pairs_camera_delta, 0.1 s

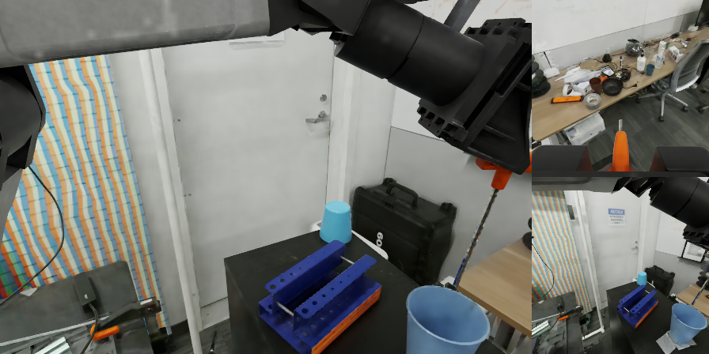R 229 -17 302, 91 39 10, -8 42 -90, 16. Camera 455, -3 -91 -41

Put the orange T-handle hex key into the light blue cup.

position x=+14 y=+64 z=+37 rotation rx=-0.6 ry=-5.3 rz=+5.6 grip=-16
